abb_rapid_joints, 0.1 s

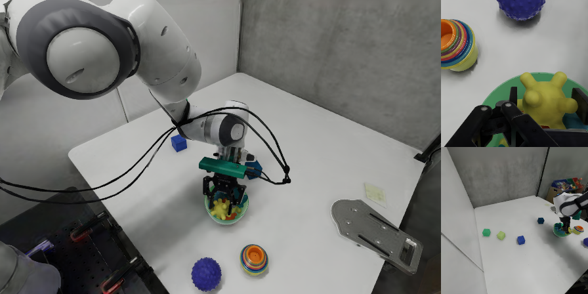R joints -8 45 1 -104 -24 118 -10, 491 -134 91, -48 -29 -83, -39 92 -9, 62. Camera 195 -399 750, 53 49 -69, 69 -72 2
MoveAbsJ [-7.9,45.2,1.2,-103.7,-24.1,118.2,-10.1], vmax, fine, tool0;
g_MoveTo 62.4;

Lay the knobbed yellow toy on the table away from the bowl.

MoveAbsJ [-7.6,45.2,1.2,-103.7,-24.0,117.7,-9.5], vmax, fine, tool0;
g_MoveTo 22.7;
